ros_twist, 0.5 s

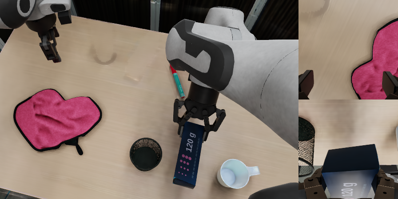R 403 -144 147, -65 6 -75, -9 -100 0, 51. L 580 278 215, -1 0 -100, -93 -36 1, 85. Camera 178 -59 822, 42 7 -91, 15 -99 0

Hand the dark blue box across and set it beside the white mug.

right_twist: {linear: {x: -0.001, y: 0.000, z: -0.161}, angular: {x: -0.01, y: 0.00, z: 0.00}}
right_gripper: {position: 0.011}
left_twist: {linear: {x: 0.001, y: 0.001, z: 0.000}, angular: {x: 0.00, y: 0.00, z: 0.00}}
left_gripper: {position: 0.085}
